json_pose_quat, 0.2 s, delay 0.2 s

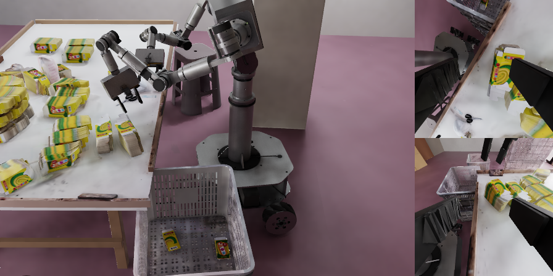R 512 38 236, 15 86 -49, 98 -18 -1, 72. L 586 283 230, -32 5 -95, 87 42 -27, 72. Base. Camera 483 1957 1178, -11 -82 -56, -99 14 0
{"right": {"position": [0.512, 0.038, 0.236], "rotation": [0.326, -0.664, -0.553, -0.384], "gripper": 0.072}, "left": {"position": [0.586, 0.283, 0.230], "rotation": [0.151, -0.535, -0.828, 0.068], "gripper": 0.072}, "base": [0.000, 0.000, 0.000]}

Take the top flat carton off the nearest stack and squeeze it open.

{"base": [0.020, -0.005, -0.006]}
